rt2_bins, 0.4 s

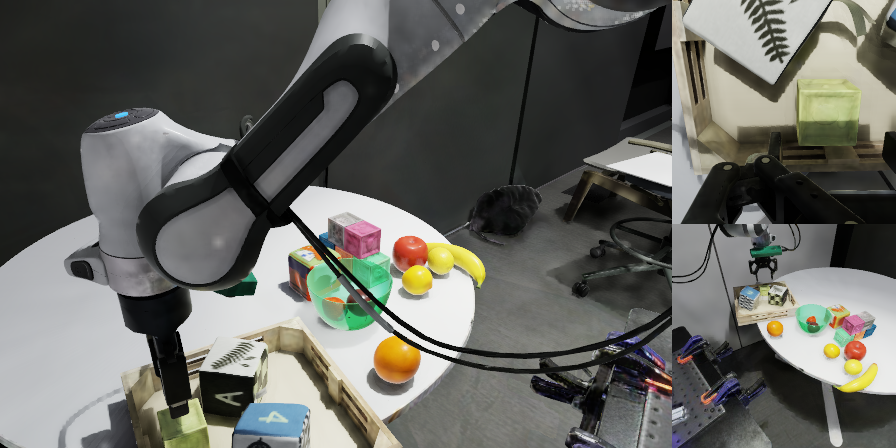R 648 290 102, 1 -1 -100, -87 49 -2, 76. Camera 211 578 566, 50 -75 -44, -83 -56 0

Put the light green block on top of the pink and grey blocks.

0 128 128 128 128 128 128 35
